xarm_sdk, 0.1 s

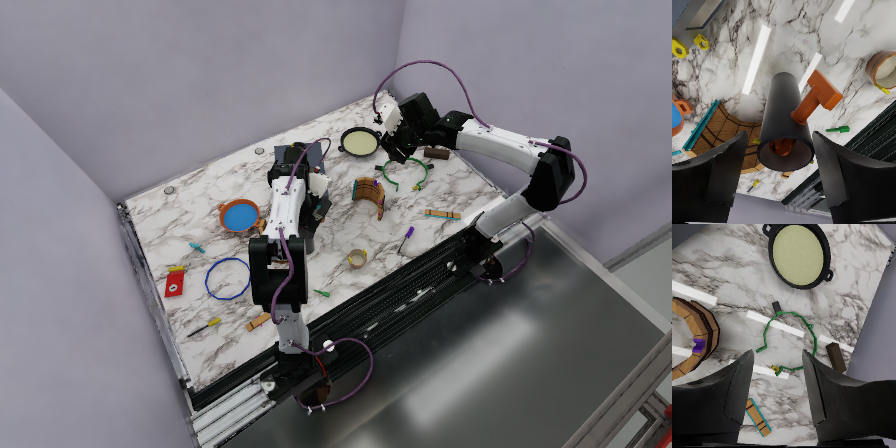R 349 -241 193, 72 5 -69, 39 -85 34, 56. L 294 122 126, 12 -23 -97, -89 -46 0, 75. Camera -183 311 940, 45 -29 -85, -54 -84 0
right.set_servo_cartesian([349.4, -241.1, 193.1, 153.6, -39.4, 42.2])
right.set_gripper_position(572)
left.set_servo_cartesian([293.9, 121.5, 126.4, 180.0, -15.0, -62.3])
left.set_gripper_position(763)

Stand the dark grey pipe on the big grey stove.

right.set_servo_cartesian([353.0, -239.0, 206.1, 153.5, -41.1, 42.3])
right.set_gripper_position(570)
left.set_servo_cartesian([292.2, 116.4, 114.5, 179.8, -14.7, -62.5])
left.set_gripper_position(770)
